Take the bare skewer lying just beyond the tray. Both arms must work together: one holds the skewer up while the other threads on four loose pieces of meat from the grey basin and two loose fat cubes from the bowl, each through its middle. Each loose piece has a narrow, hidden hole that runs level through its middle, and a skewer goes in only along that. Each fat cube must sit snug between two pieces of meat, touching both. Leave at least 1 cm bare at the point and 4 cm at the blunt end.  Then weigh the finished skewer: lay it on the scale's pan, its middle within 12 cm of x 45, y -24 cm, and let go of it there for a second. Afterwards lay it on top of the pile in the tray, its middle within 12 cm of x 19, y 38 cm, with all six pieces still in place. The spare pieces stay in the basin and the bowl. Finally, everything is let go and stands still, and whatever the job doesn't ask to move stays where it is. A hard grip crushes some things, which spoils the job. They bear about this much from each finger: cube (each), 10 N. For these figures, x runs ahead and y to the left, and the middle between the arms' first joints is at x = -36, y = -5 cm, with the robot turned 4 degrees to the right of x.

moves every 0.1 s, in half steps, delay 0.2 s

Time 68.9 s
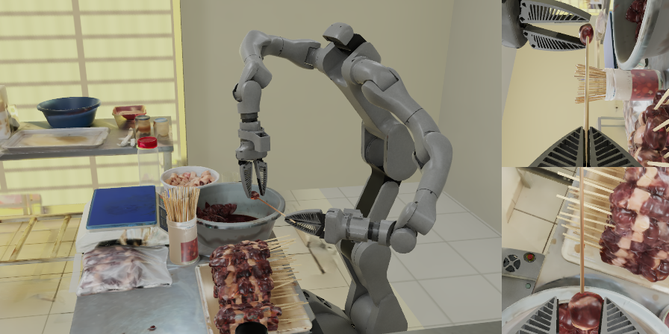C520 R505669647508598484412499452041e502567737 L527668605406501535501600499003e642614623

R504500499500500497489
hold
hold
hold
hold
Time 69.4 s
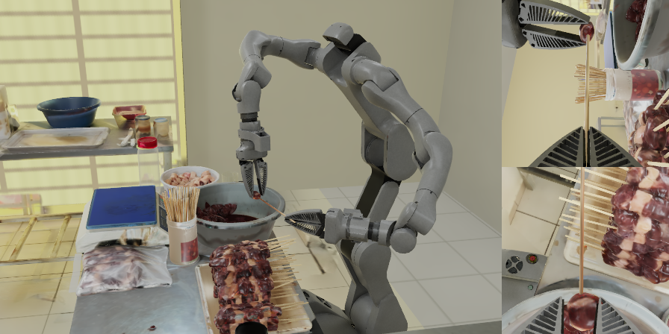C520 R506669647509598484412500452031e502567737 L527668605406501535501600499003e642614623

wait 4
R502498499
R500496497
R503496493
R503496490
R503496490
R505498489
R505498489
R506498491
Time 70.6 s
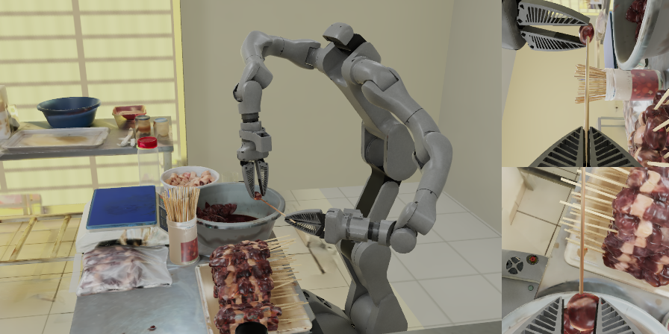C520 R507668646509598484412501452031e503567736 L527668605406501535501600499003e642614623

R506498491
R506498488
R506498488e506516491
R505498489e505516494
R510500493
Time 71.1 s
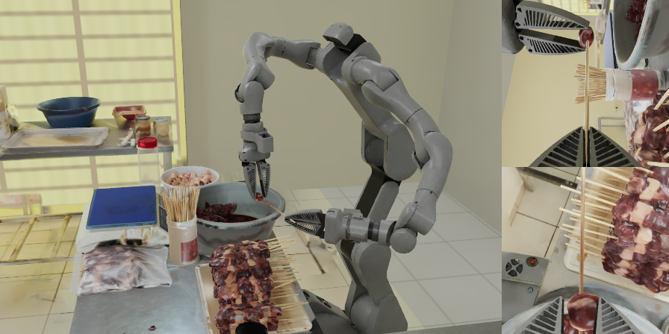C520 R508668643509598484413500451031e505568733 L527668605406501535501600499003e642614623

R509498491
R507496493
R504496495
R500496497
R502498499
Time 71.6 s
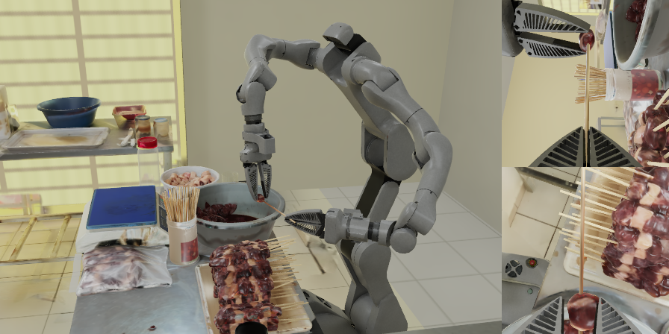C520 R509668641509598484413500452031e506570732 L527668605406501535501600499003e642614623

hold
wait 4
R500498500500500500515
R500500500500500500515
R500500500500500500508
hold
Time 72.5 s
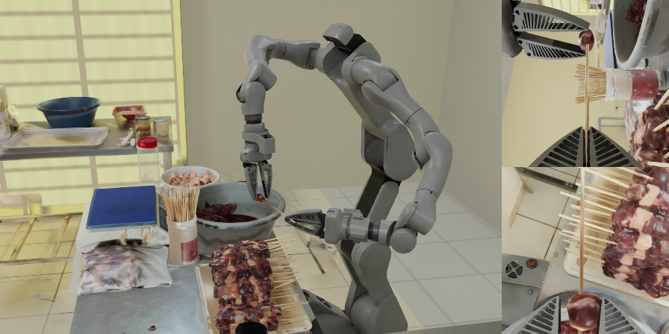C520 R509668641509598484412500452037e506570732 L527668605406501535501600499003e642614623

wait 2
R487500527
R471500553
R473498541
R473496541
R471498555
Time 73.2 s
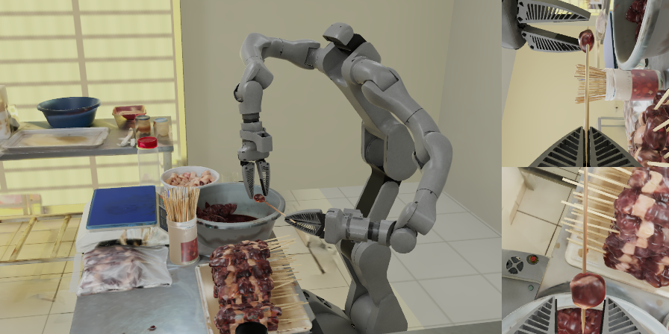C520 R507668647509598484413501451044e502569737 L527668605406501535501600499003e642614623

R461498565500504500500
R471500545
R473502549500510500500
R473502561500516500500
R470502571502518499500
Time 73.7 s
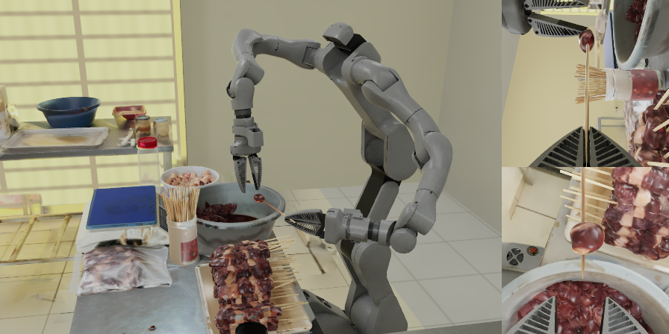C520 R500668659509598483411500454044e494566749 L527668605406501535501600499003e642614623

R479504550502512499500
R481502548500512500500
R479502560500516500500
R471504573502520499500
R479504550502514499500e493482545
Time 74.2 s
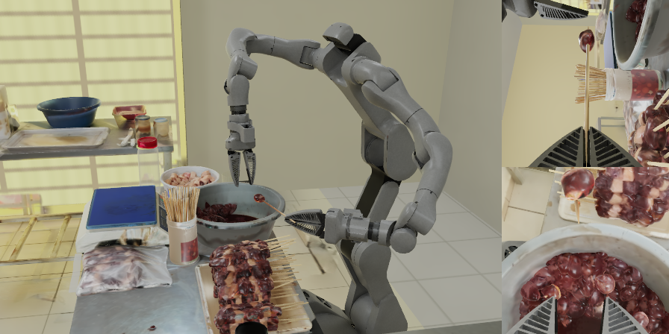C520 R494668673507598483406500465044e489566762 L527668605406501535501600499003e642614623

R481504548500514500500e495476545
R471496553497516502500
R468498565498518501500
R478502548500514500500
R479504552502514499500e502482543
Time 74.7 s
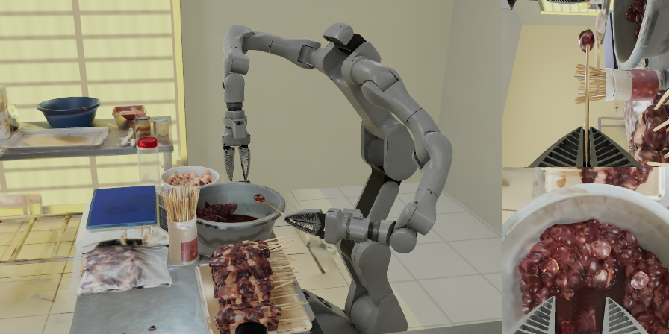C520 R489669687504598482402500479044e487564776 L527668605406501535501600499003e642614623

R475504565502518499500e504478554
R467496561500520503500
R478496541498514501500
R479500547500512500500
R476502562500516500500
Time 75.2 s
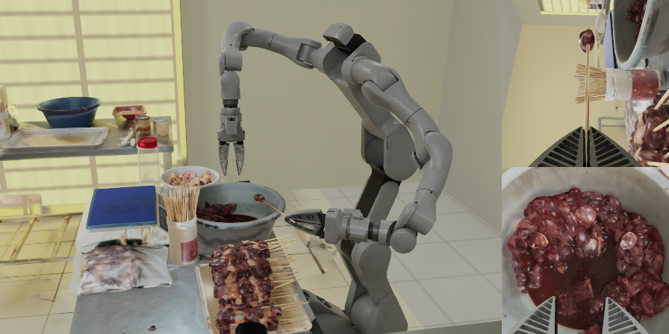C520 R483670701502598482400501493044e487562789 L527668605406501535501600499003e642614623

R473504571500520500500e516488563
R481502548500514500500e513484542
R475494538498514501505
R474498553498518501505
R473502569500520500500
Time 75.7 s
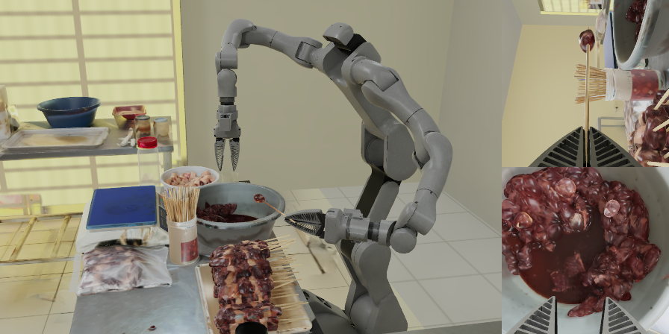C520 R478670715499598482400501506045e490561802 L527668605406501535501600499003e642614623

R481500548500514500500
R481502548500514500500
R477504561500516500500
R473504571500520500500e527500552
R478502548500514500500e521492532
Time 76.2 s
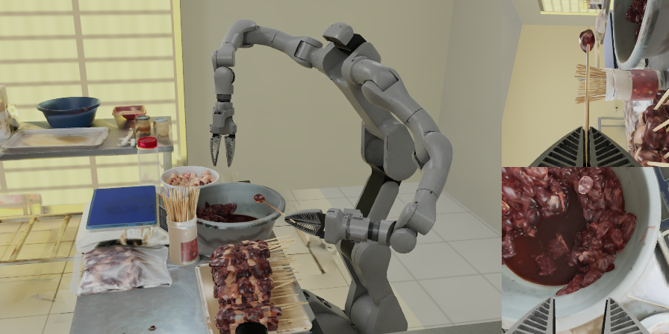C520 R472671729497598482402500520048e494562813 L527668605406501535501600499003e642614623

R474500539498512501500
R471508553498514501500
R472512567500518500500
R482508547500512500500
R481514546500510500500
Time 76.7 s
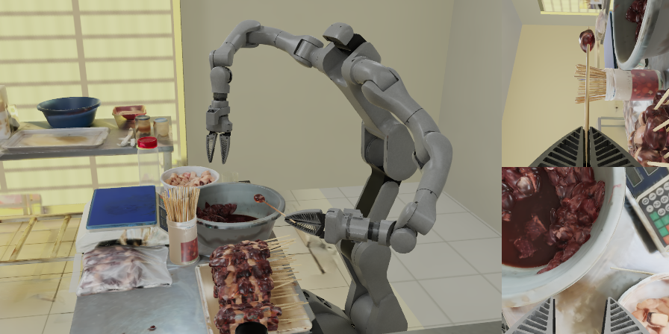C520 R466673743494598483406500533048e500564823 L527668605406501535501600499003e642614623

R476522556500512500500
R473528566500516500500
R483518544500512500500
R485526541500508500500e515502514
R477538551500508500500e516504516
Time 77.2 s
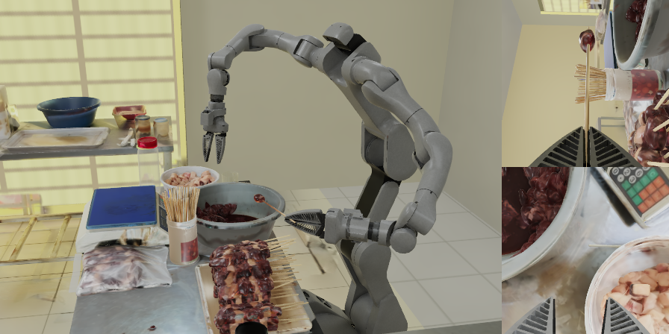C520 R461677756492598484409500543048e506569831 L527668605406501535501600499003e642614623

R467532546498508501500
R478524531498506501500
R487526527500506500500
R488528528
R490526527499504498500
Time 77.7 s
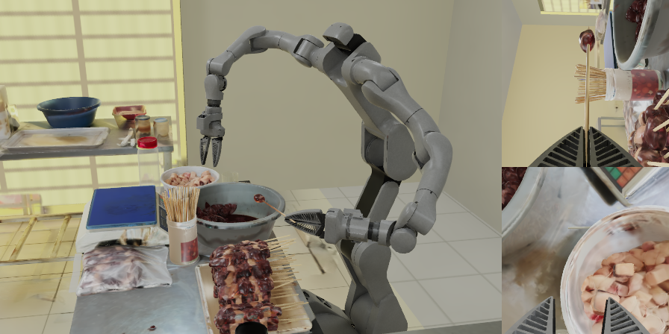C520 R456685767491598485412499548048e510571834 L527668605406501535501600499003e642614623

R492522520
R493518517
R493516515e500490500
R494514512500502500500e499488498
R487500502
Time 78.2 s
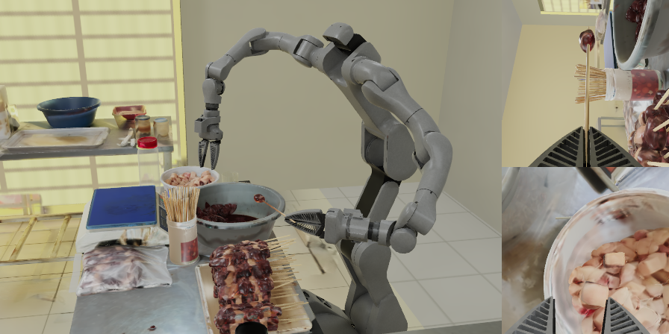C520 R454690773492599485413500550048e511573836 L527668605406501535501600499003e642614623

R491504504
R494508509500502500500
R495510511
R499510508
R498506504e499490498
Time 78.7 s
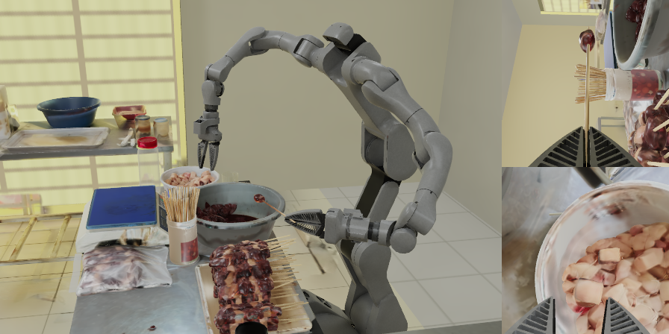C520 R453692774491598485414500551048e511571836 L527668605406501535501600499003e642614623

R500504503e499488498
R493496497
R496498498
hold
hold
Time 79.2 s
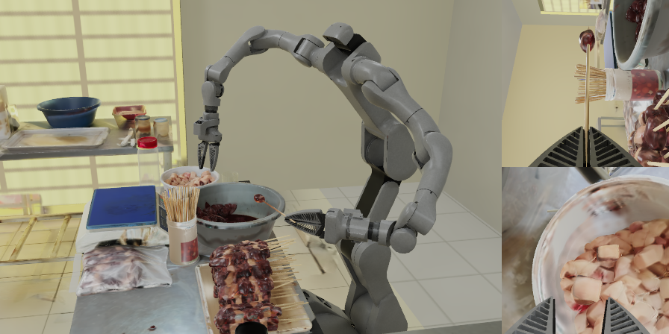C520 R453693775491599485414500551048e511571835 L527668605406501535501600499003e642614623

hold
hold
hold
R493524497
R489544495
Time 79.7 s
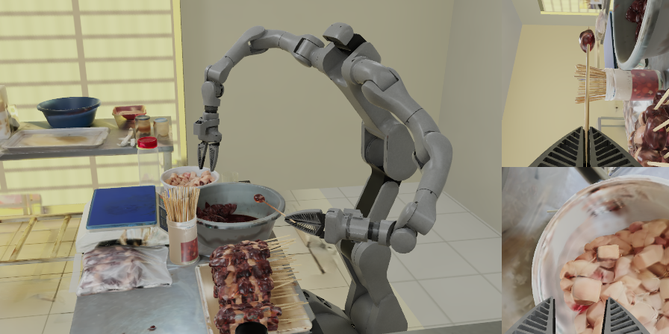C520 R453693775491598485414500551048e511571835 L527668605406501535501600499003e642614623

R495542496
R499536496
R496532495
R496530495
R498520497
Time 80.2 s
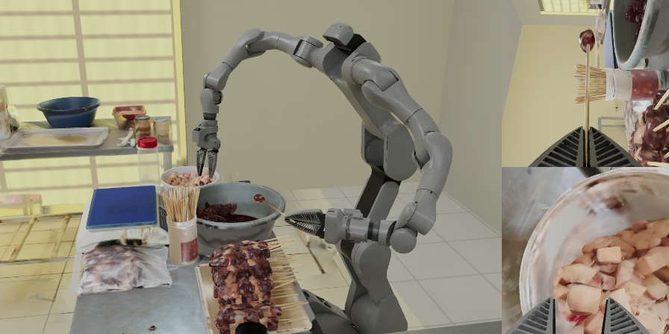C520 R451701774491598485414500551048e508572833 L527668605406501535501600499003e642614623

R499516496
R498514497
R498514497
R498512497
R498510497
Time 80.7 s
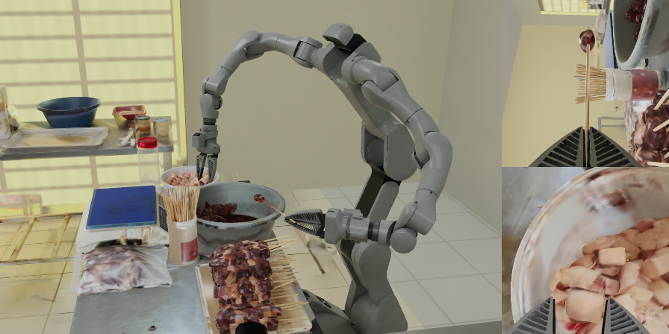C520 R451706774492599485414500551048e506574831 L527668605406501535501600499003e642614623

R498510497
R498510497
R498506497
R498502497
hold
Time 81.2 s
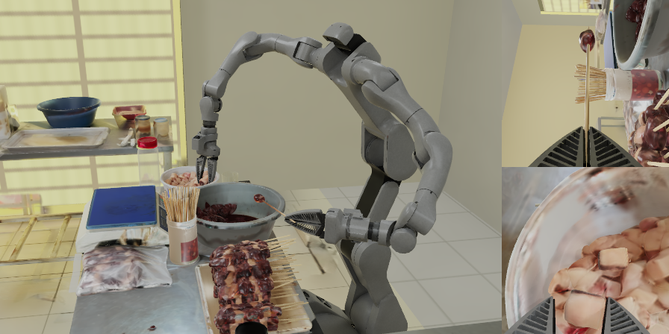C520 R451708773492599485414500551048e505575830 L527668605406501535501600499003e642614623

R497500500498502501483
R497500500498502501483
R499500498500500500493
hold
hold
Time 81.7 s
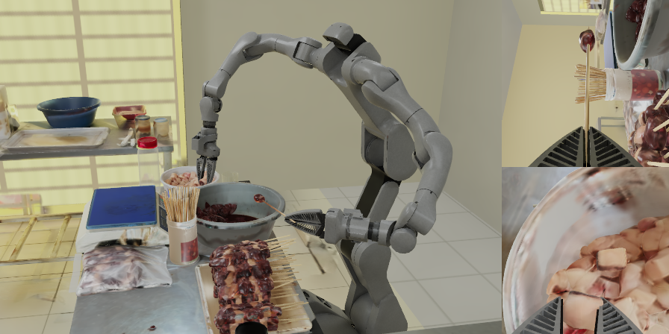C520 R450709773491598485414500551033e506575831 L527668605406501535501600499003e642614623

hold
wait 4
R504472505
R506446508
R510418490501494502500
R513400473500490503500
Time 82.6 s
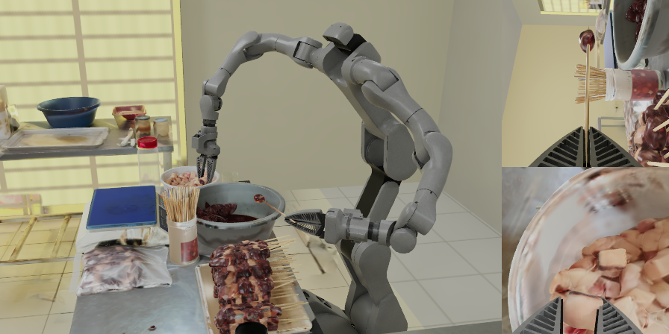C520 R451705773492598485414501551033e506574831 L527668605406501535501600499003e642614623

R518404446498484501500
R521416430500478500500
R522438428501478502500
R522460435501480502500e478486476
R523470439501480502500e477492475
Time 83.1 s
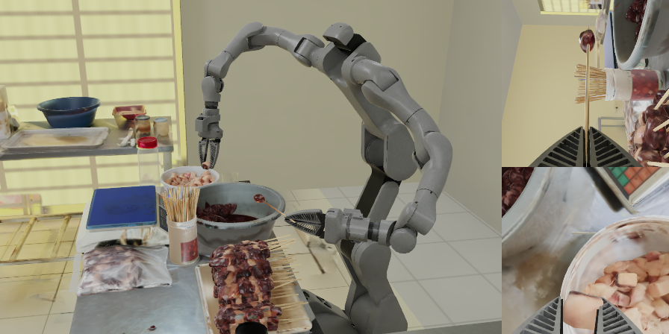C520 R456684762493598483409501541033e507566831 L527668605406501535501600499003e642614623

R522492469502488499500
R524494465502488499500
R527490446502484499500
R529488435500480500500
R520494459500486500500
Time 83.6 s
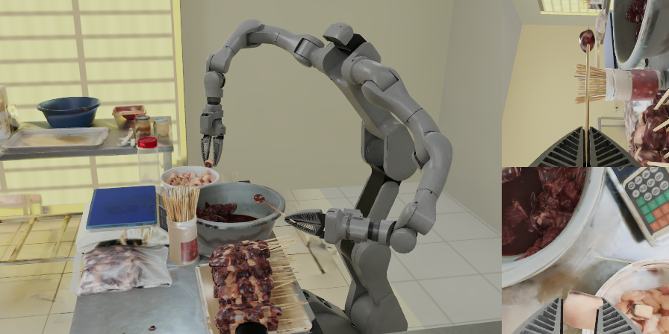C520 R460678749495598482404500529033e502563825 L527668605406501535501600499003e642614623

R520496456500486500500
R526494440500482500500
R530494429500480500500e472502451
R521498458502488499500e482508471
R524504468503488498500
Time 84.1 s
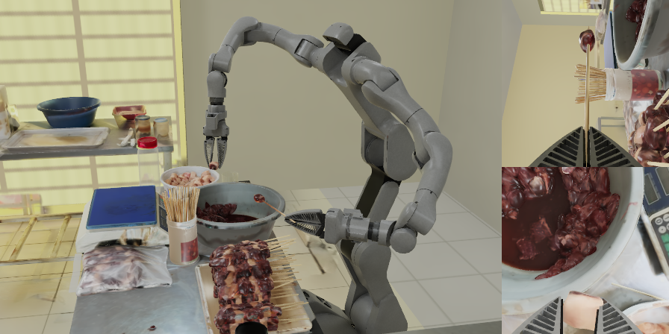C520 R465675734497598481401500514033e496560816 L527668605406501535501600499003e642614623

R525498450502484499500
R528494433500480500500
R520498456500486500500
R518498457500486500500
R522494442500484500500
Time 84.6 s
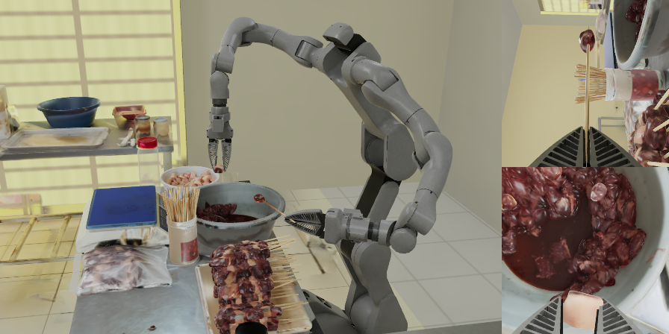C520 R471674722500598482400500502033e491559806 L527668605406501535501600499003e642614623

R526492430498480501500
R518498457500486500500e490510465
R516498457501486502500e490512463
R523500449503484500500
R528496436500482500500
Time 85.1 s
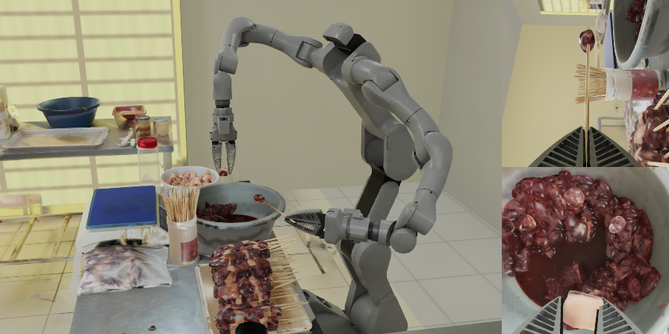C520 R476672708502598481401500489033e489559795 L527668605406501535501600499003e642614623

R515498459500488500500
R516496457501486502500
R521494440501482502500
R527492429498480501500
R517498456498488501500e499512464
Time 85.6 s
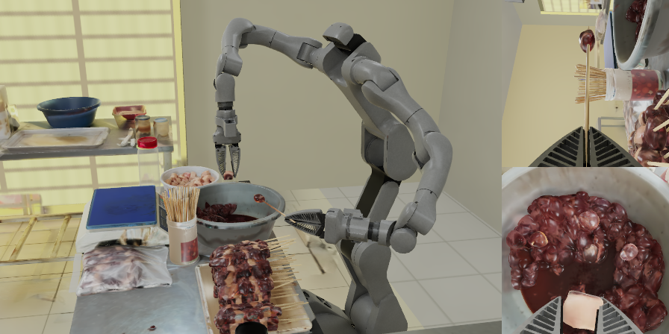C520 R481671696505598482403501477033e487559784 L527668605406501535501600499003e642614623

R518498457500488500500e500516463
R525500450503486500500
R530498436501484502500
R520500459501490502500
R521500458500492500500
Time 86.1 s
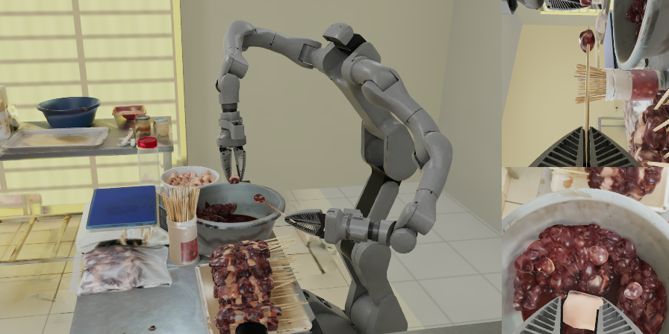C520 R487669682507598483406500465033e488560771 L527668605406501535501600499003e642614623

R528498443500490500500
R533498437498488501500
R523500456498490501500e510516463
R520502466500492500500e509518469
R518504470
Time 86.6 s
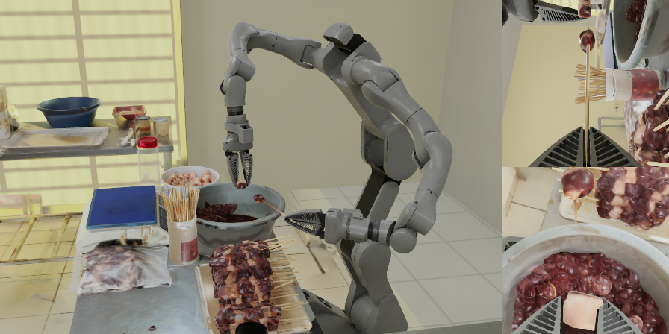C520 R494669669508598483410500457033e491561759 L527668605406501535501600499003e642614623

R516502471501496502500
R512502476
R510502483501496502500
R508502487
R505500486
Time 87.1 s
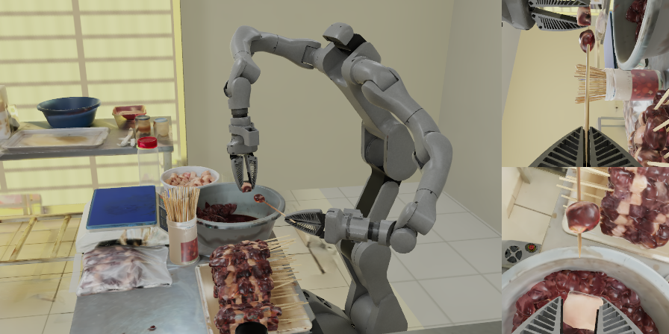C520 R498669662509598483411500454033e493564752 L527668605406501535501600499003e642614623

R505500486500498500500
R505500489
R505500489498496501500
R506500488
R506500491
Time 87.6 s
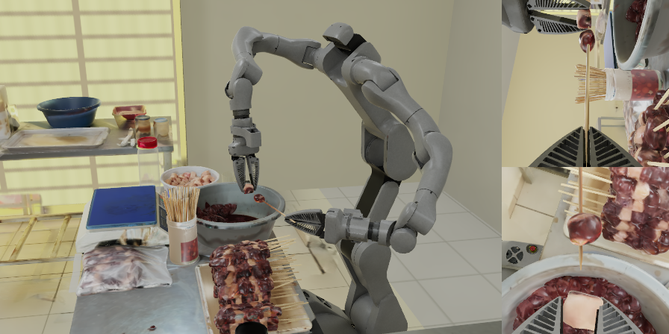C520 R499669659509598484412501453033e494564749 L527668605406501535501600499003e642614623

R501500494
hold
hold
hold
hold
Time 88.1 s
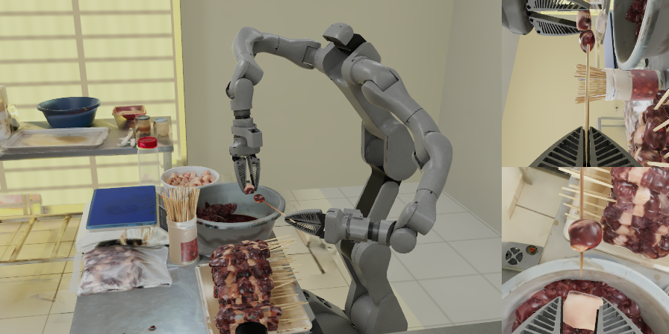C520 R500669658509598483412500452033e495564748 L527668605406501535501600499003e642614623

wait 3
R500506500
R499510498499498498500
R499510498
R500506497
R501502494
R504502492
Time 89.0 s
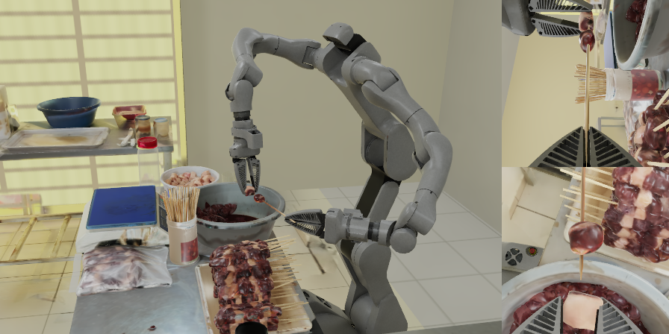C520 R500670657510598483413500451033e495565748 L527668605406501535501600499003e642614623

R504502492
R506500491
R504500495
R504500495
R504500492
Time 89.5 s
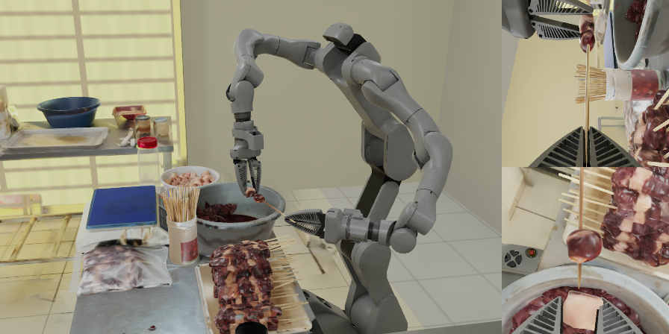C520 R501670655510598483413500451033e496566746 L527668605406501535501600499003e642614623

R505500494
R505500494
R504498492
R506498491
R504500495
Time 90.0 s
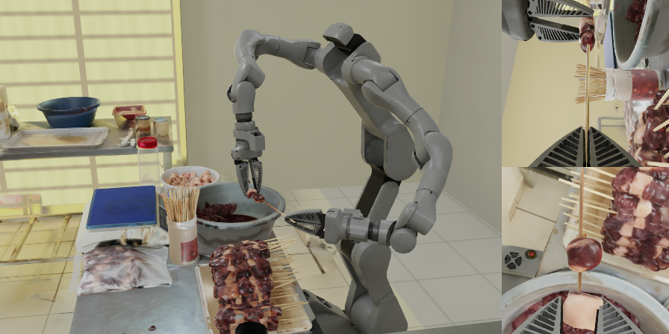C520 R502670653510598483413500451033e497566744 L527668605406501535501600499003e642614623

R504500495
R504500495
R504500492
R504500495
R505498494
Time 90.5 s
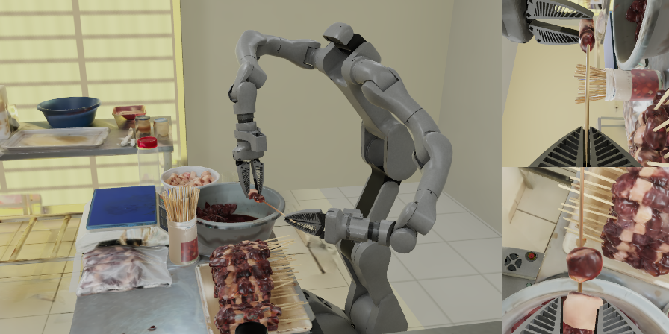C520 R503670651510598483413500451033e498567742 L527668605406501535501600499003e642614623

R505498494
R506500491
R505500494e503514493
R505500494e504514495
R506502495
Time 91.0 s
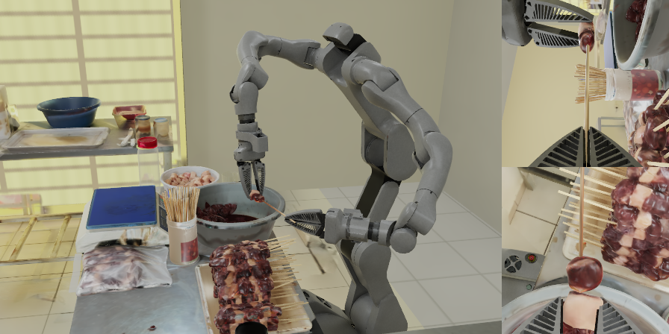C520 R504670649510598482413500451033e499567740 L527668605406501535501600499003e642614623

R505500494
R504500495
R504500495
R505500494
R506500491
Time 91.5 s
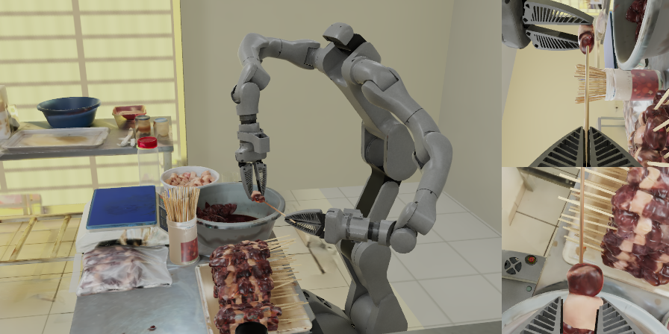C520 R506670647510598483413500451033e501569738 L527668605406501535501600499003e642614623

R505500494
R505500494
R504498492
R506498491
R504500495
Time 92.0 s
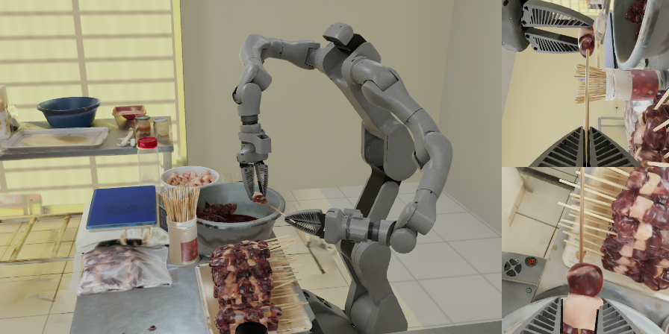C520 R507670645510598483413500451033e502570736 L527668605406501535501600499003e642614623

R504500495
R505500494
R506500491
R505500494
R505500494
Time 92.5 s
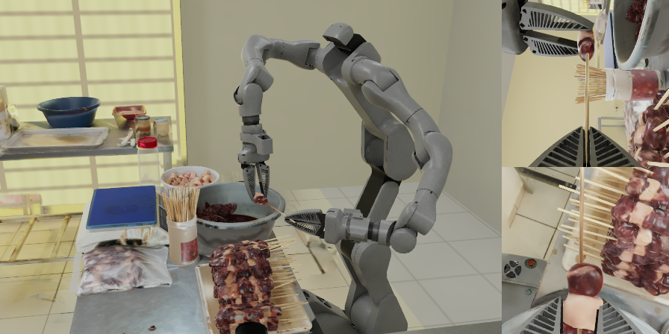C520 R508670642510598483413500451033e504570734 L527668605406501535501600499003e642614623

R505500494
R506500491e507514493
R505500494e505514494
R506502501
hold
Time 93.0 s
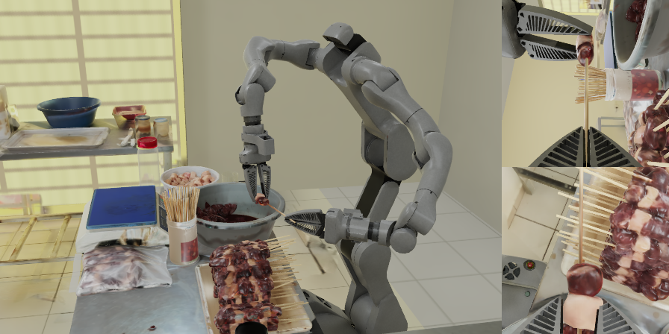C520 R509670640510598482413500451033e506572732 L527668605406501535501600499003e642614623

hold
hold
R500500503500500500514
R500500500500500500514
R500500500500500500508
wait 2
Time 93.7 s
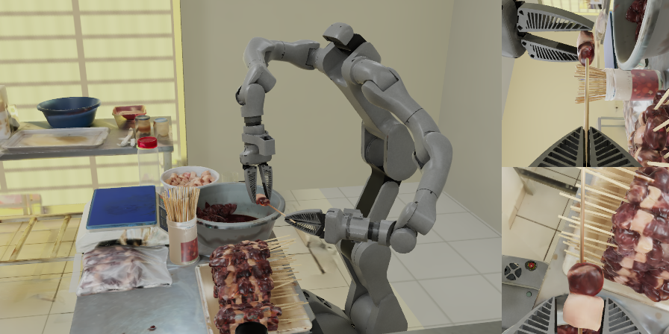C520 R509670640510598483413500451045e505572733 L527668605406501535501600499003e642614623

hold
R484498526
R471498553
R474496543
R474494543500504500500
R471496555
R463498566500504500500
